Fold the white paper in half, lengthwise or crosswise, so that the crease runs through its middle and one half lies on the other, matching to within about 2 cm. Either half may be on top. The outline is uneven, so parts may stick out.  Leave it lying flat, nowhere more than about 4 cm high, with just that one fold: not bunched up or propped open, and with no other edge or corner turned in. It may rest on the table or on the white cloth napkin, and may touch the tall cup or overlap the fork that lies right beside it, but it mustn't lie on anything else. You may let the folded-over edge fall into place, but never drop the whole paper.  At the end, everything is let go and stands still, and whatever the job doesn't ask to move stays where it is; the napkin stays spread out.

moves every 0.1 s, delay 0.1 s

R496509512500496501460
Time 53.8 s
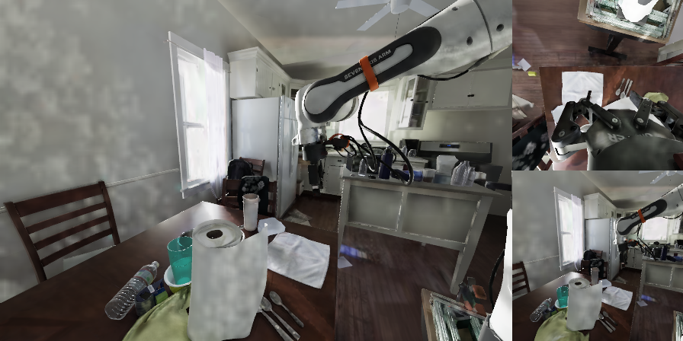C514 R557559393517598489457497410085e624464315

R492517523500493503460
R488525533501490504460
R486529540500488505460
R485530544500487505465
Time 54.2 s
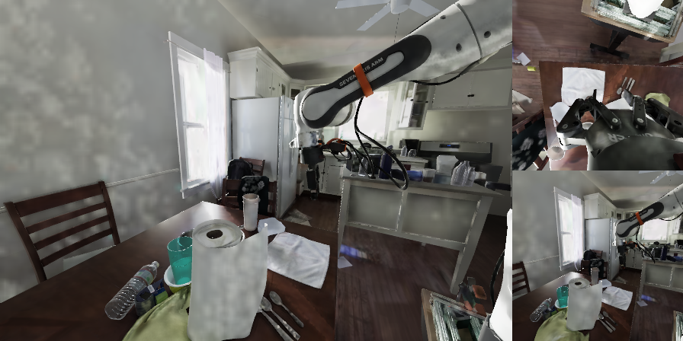C514 R555564398515598491462497407058e621464317

R484528545500487505475
R483528545500488505485
R482527545500488506495
R482527545499488506500
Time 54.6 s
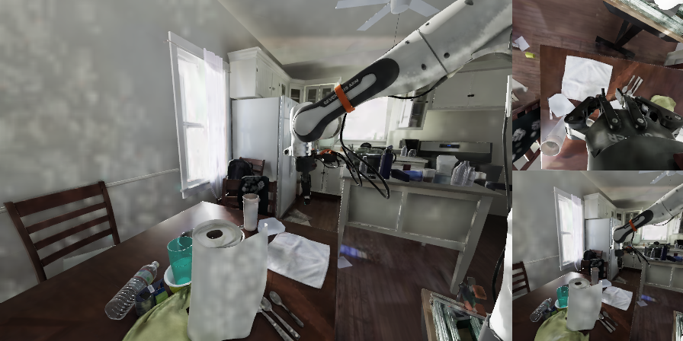C514 R551573409512599493474496403028e614466325

R483527546499487506500
R483527547500487506500
R483527547500487506500
R482528547500487506500
